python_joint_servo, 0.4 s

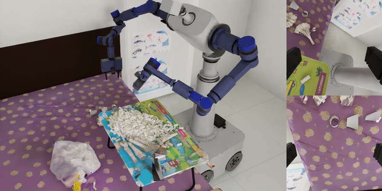R joints -17 30 50 -115 62 93 -34, 372 -443 285, 1 0 -100, 97 -26 1, 82. L joints -18 88 -29 -80 -97 77 4, 377 -40 462, -39 -68 -62, -81 -7 59, 65. Camera 1279 1296 1452, -46 -68 -56, -83 56 0
right.servo_j([-0.293, 0.529, 0.880, -2.001, 1.085, 1.625, -0.596])
right.gripper.move(0.082)
left.servo_j([-0.316, 1.531, -0.502, -1.393, -1.702, 1.342, 0.077])
left.gripper.move(0.065)

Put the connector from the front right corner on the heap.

right.servo_j([-0.298, 0.530, 0.876, -1.998, 1.081, 1.623, -0.596])
left.servo_j([-0.394, 1.641, -0.207, -1.454, -1.426, 1.483, 0.495])
left.gripper.move(0.066)
